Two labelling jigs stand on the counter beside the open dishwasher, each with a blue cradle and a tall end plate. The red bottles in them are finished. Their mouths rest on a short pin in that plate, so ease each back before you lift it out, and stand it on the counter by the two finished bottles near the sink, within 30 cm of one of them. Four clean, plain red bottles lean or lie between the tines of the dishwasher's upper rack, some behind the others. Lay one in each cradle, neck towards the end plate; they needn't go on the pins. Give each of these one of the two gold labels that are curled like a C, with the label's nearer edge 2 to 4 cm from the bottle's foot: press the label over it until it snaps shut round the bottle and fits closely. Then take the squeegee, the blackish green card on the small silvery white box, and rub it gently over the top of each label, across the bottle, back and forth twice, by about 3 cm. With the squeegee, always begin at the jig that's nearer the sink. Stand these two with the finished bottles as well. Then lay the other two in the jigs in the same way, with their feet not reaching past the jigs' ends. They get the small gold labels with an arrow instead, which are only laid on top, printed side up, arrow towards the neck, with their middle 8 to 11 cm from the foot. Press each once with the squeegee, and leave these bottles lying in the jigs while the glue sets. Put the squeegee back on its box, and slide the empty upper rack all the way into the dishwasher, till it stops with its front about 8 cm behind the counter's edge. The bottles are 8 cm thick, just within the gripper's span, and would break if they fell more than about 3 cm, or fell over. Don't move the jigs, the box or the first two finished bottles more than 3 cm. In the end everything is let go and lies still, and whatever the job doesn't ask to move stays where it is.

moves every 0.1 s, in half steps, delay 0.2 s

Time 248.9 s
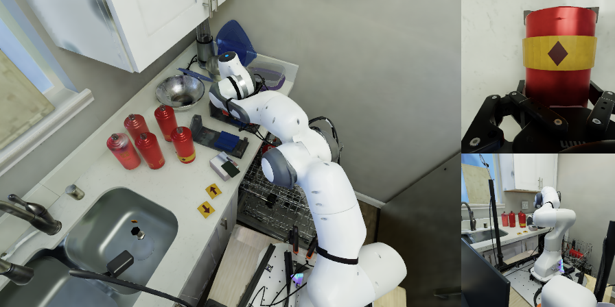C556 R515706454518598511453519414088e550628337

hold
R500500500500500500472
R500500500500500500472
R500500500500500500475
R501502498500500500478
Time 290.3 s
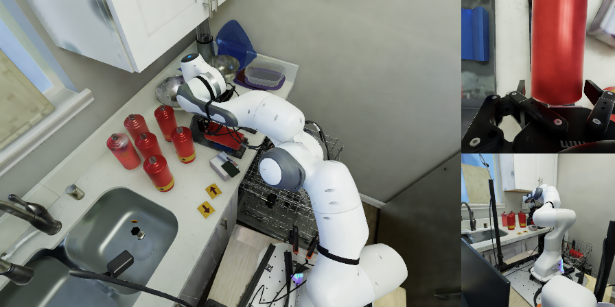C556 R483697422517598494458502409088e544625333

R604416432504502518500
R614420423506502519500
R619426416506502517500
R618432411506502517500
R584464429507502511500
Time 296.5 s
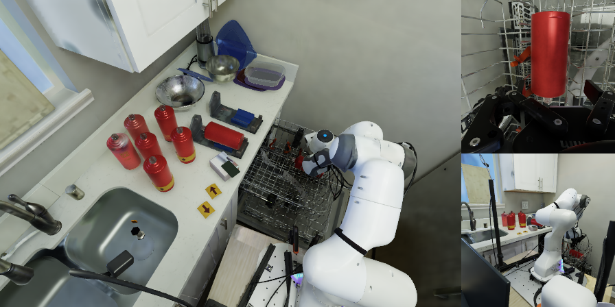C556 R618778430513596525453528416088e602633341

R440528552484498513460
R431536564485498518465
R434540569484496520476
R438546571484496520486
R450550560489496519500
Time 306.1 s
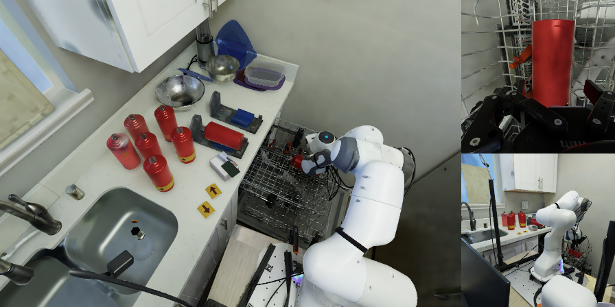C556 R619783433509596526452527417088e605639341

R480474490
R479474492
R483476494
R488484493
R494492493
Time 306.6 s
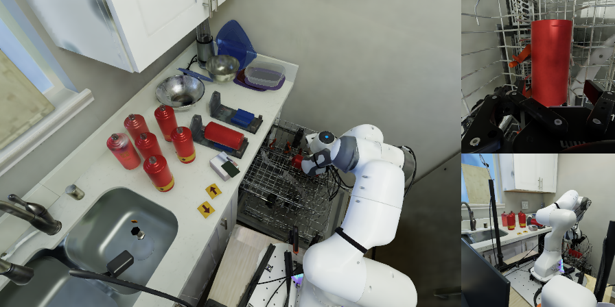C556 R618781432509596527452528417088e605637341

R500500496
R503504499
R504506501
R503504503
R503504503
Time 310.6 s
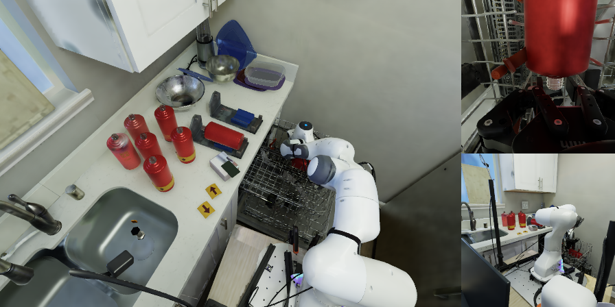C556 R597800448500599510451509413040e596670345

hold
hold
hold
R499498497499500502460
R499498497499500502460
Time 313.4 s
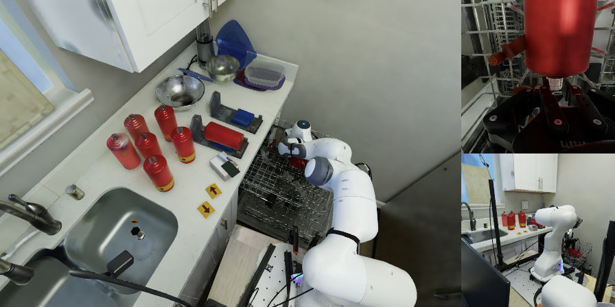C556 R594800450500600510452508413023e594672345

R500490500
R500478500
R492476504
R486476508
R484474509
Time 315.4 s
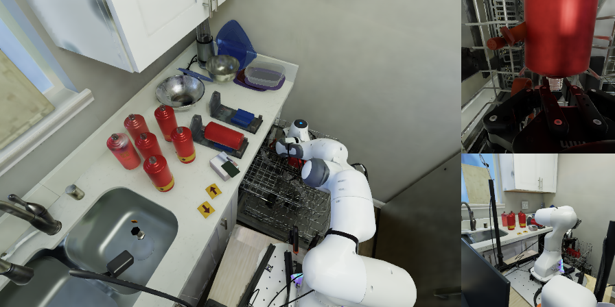C556 R591800452500599510451509413023e592674345

R502502494
R502502494
R502502494
R501502496
R501502496499500502514
R501502496499500502513
R501484496499500502513
R500464500500498500506
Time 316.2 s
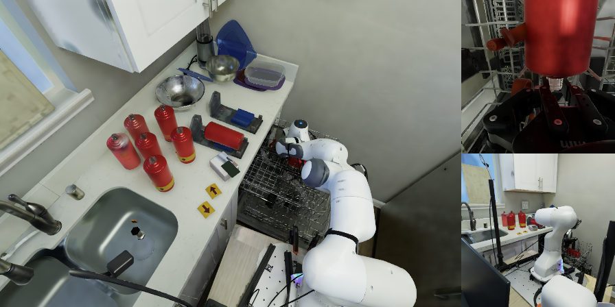C556 R592800452500599510451509413027e592674345

R499442504
R496426505
R495416502
R496412499
R517420477504500500540
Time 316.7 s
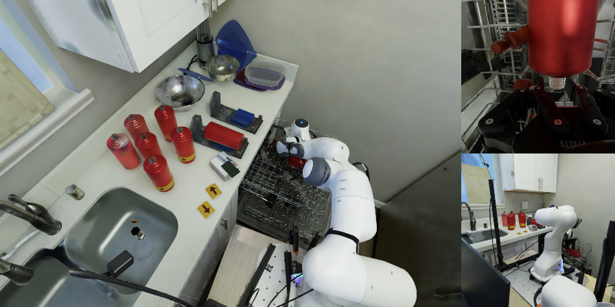C556 R592799452500599510451509413036e592672345

R536430454510500497540
R556438435513500494540
R565440422516500491539
R560440418516500491529
R550438423514500492520
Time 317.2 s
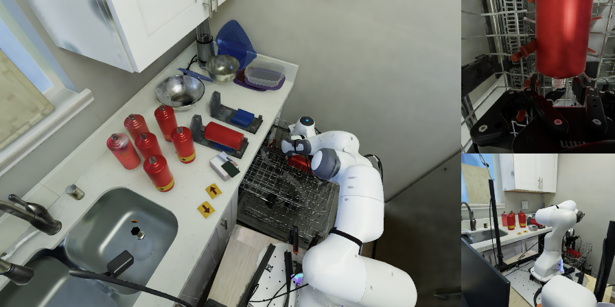C556 R597790451501599514451513414058e597660346

R534438431511498493510
R514444450508498496500
R506448460508498496500
R501452468510498497500
R502454473510498497500
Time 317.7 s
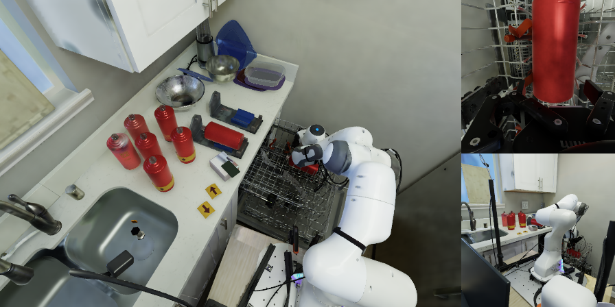C556 R609787440507598520451521415088e602646344

R501458475510498497500
R499458478507496498500
R496458482507496498500
R495458485507496498500
R497458486509496499500
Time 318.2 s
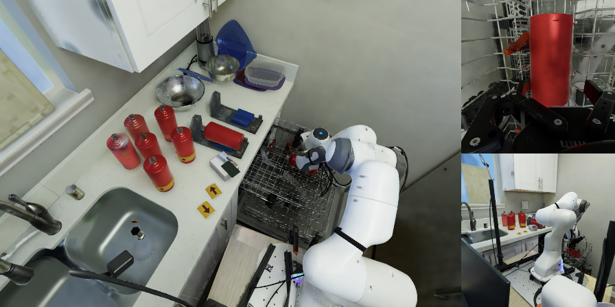C556 R613784435508597523451524416088e603641342

R493462489507496498500
R488464491507498498500
R484466496506498500500
R481466499506496500500
R481468499504496500500
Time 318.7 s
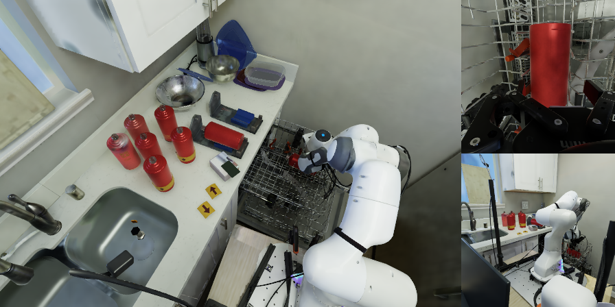C556 R615783433509597524451526417088e603639342

R480468501504496500500
R484472498
R488480498
R495490496
hold
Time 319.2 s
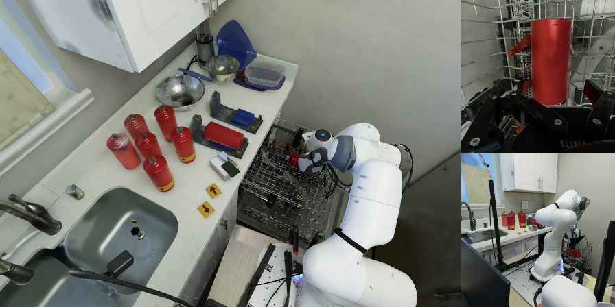C556 R613780434509596527452527417088e602636341

R503504499
R501506503
R500504504
R500504506
R500504506
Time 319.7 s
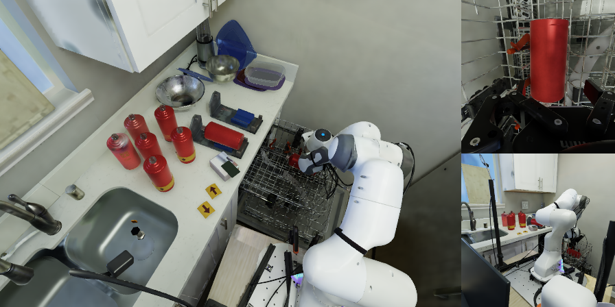C556 R613779433509596526452527416088e602635341

R500504506
R500504506
R500504504
R502504505
R513524505
R524546505499500497500
R532566505
R536578507497500497500
R527576512
R520566516
R514558520
R514554520
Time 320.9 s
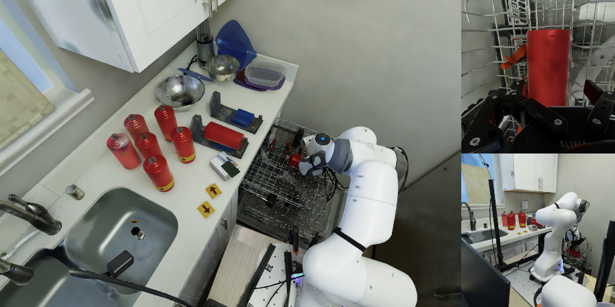C556 R617788432510596525451527417088e603643343

R512552519
R512552519
R511552517
R512548515
R510542512
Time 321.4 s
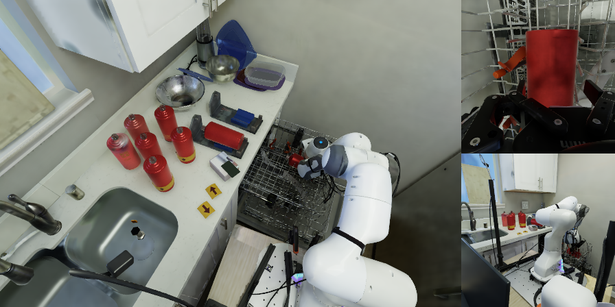C556 R618797435511596526451528417088e603652344

R507530509
R507526509
R506526507
R506526507496496500500
R505530504495498502500
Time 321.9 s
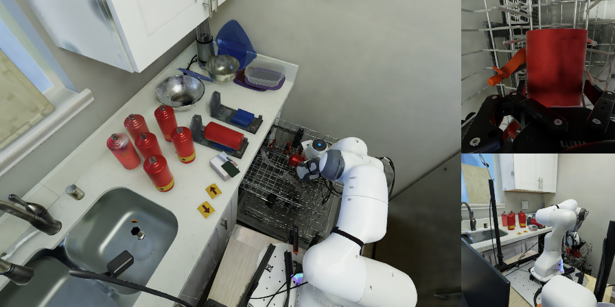C556 R619801436511596527452529417088e603658344

R503528503495498502500
R502522501495498502500
R502516501495498502500
R504512500495498502500
R503508499495498502500
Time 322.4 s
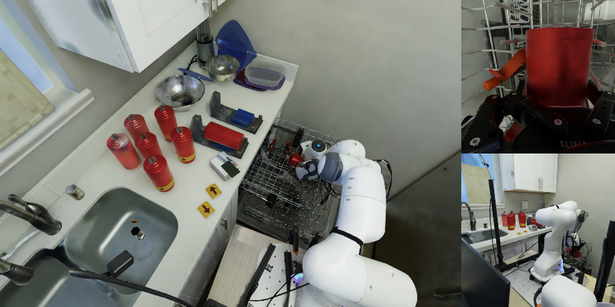C556 R620804437511596527452529417088e603662344

R503508497495498502500
R503508497
R503506497
R503504499
hold
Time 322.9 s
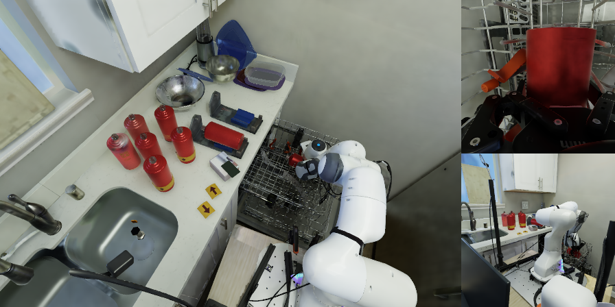C556 R620805437511596526453528416088e604663343

hold
hold
hold
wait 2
R501498498498500499472
R501498498498500499472
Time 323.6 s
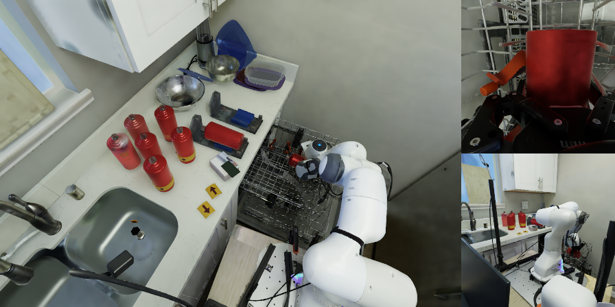C556 R620806437510596525453527416088e605664343

R500498500500500500475
R498498499500500500479
R498498499500500500479
R499498497500500500479
R499486497
R499472497
R499458497
R499444497
R500444500
R500446500
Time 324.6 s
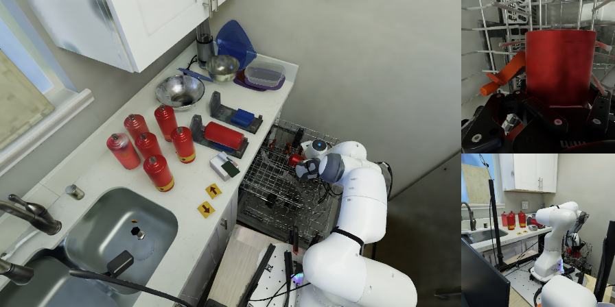C556 R620806437510596525453527416081e605664343

R501454498
R501460498
R500462500
R501464498
R501468498
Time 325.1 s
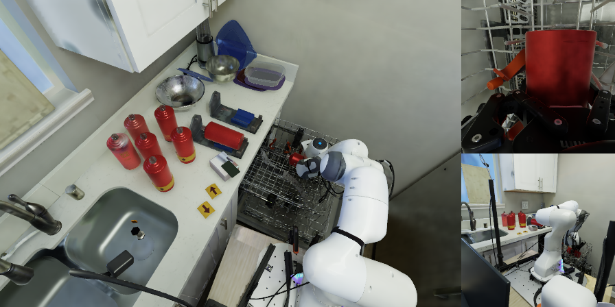C556 R620803437510596525453527416081e605660343

R501474498
R501486498
R503496499
hold
R500508500
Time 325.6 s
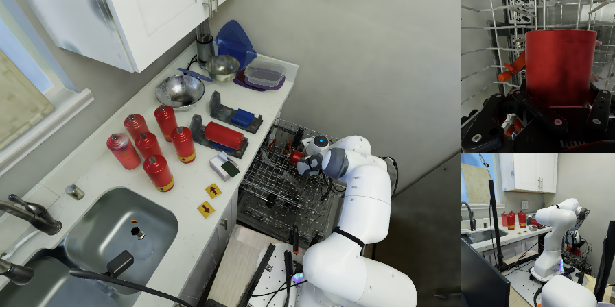C556 R620798437510596525453527416081e605656343

R497508501
R497508501
R497508501
R497508501
R497508501
R497508501
R497508501
R497482501
R497458501
R497434501
R498412499
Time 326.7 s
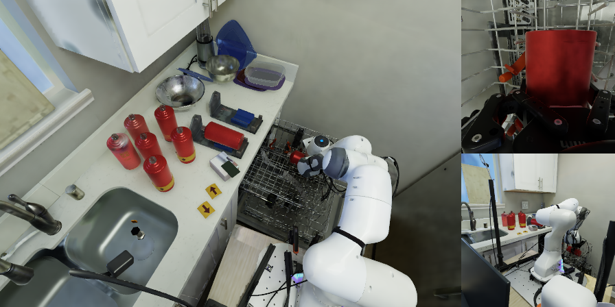C556 R620798437510596525453527416081e605656343

R499380497
R501358496
R505340493
R506330489
R506320483494498498490
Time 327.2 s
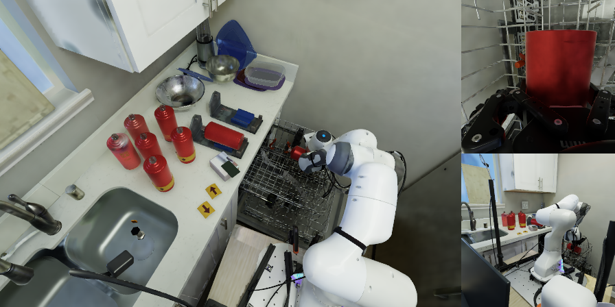C556 R619788439510596526452528417081e605647343

R505314481494496498490
R506358479492496497490
R506354477492496497490
R506350479494494498490
R500334483494494498490
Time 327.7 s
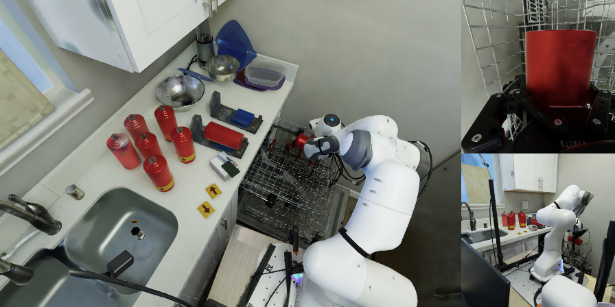C556 R620760440510596527450528418081e606625336

R497318486494494498490
R497356486494494498490
R478364490494496500490
R460372494491498501490
R427376501488500504490
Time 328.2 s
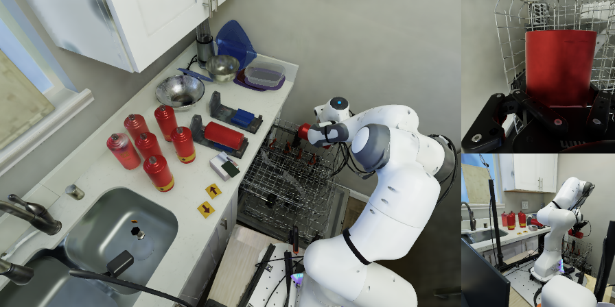C556 R619736439511596526450527418081e604610328

R402374511485502505490
R398384516485504505490
R404398524487506506490
R413408528488508504490
R442428525492506504490
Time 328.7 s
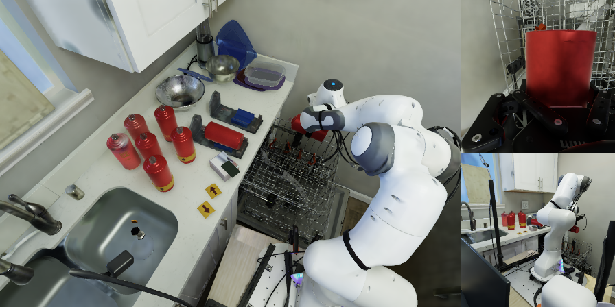C556 R606722439508598519448521417081e599602323

R443432526492506504490
R439430526492506505490
R426426528489506507490
R436432528492504505490
R429436529493502506490
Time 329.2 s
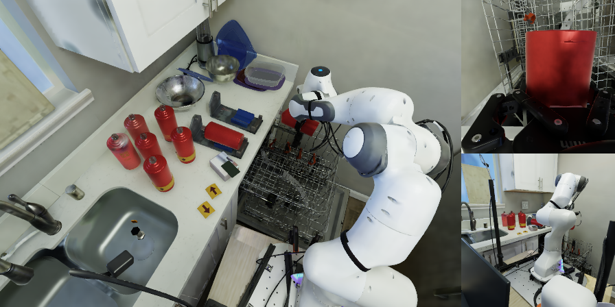C556 R590712441507599512443514419081e593601324

R425440530493502506490
R416442531493502508490
R433450531493500506490
R426452532493498506490
R422454531493498508490
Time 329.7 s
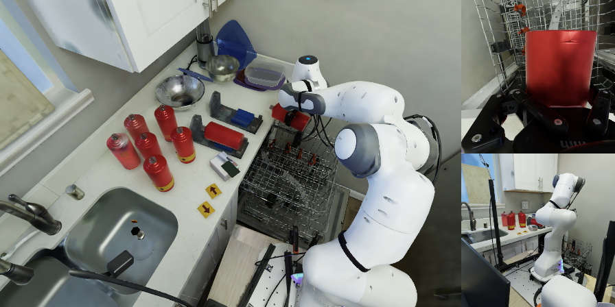C556 R578706442507599508441510420081e589601325

R411452533493498508490
R425456530495498509490
R421458530495498507490
R417460529495496507490
R407458527495494509490
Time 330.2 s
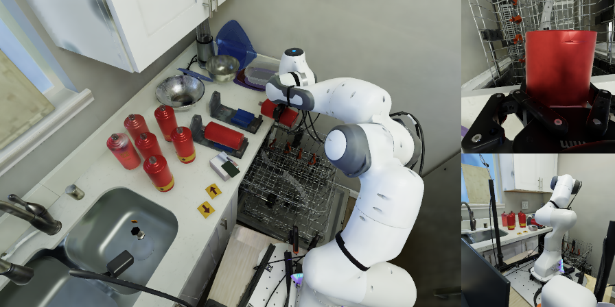C556 R564701444505600505441507420081e584604328

R422462527495494507490
R418464525495494507490
R416466526495494507490
R407466525495492507490
R423468525496492505490
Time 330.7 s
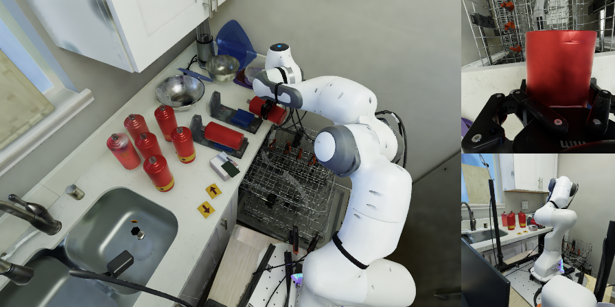C556 R548698446504600503443505418081e578608331

R418470525496492505490
R421470524496492505490
R423472525498492506490
R433472524499492504490
R447482523499494504490
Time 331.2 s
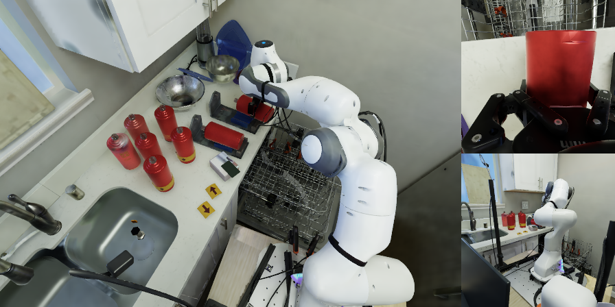C556 R533697447502600501446502416081e572614335

R458488521499494504490
R469492521
R474492518
R479490518
R481486516
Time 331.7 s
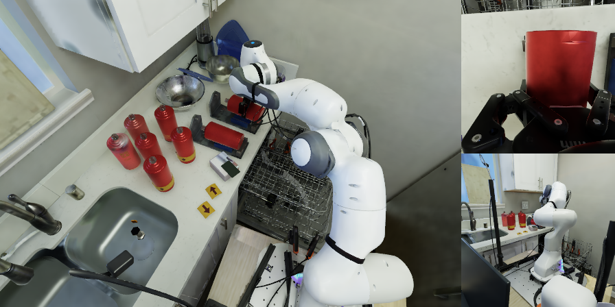C556 R523698449501600501448501415081e567619337

R482484515497496501490
R482484513
R482484513
R486482514
R493480512
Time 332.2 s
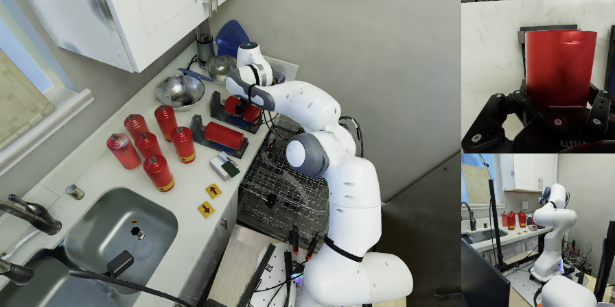C556 R520700449501600500448501414081e565623339

R498478512
R502476511
R503476510
R501476509
R500476511
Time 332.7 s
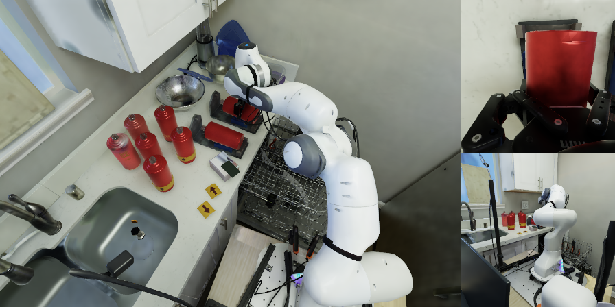C556 R518701450500600500448500414081e563625339

R500478513
R501480513
R504486512
R504492508
R503498503
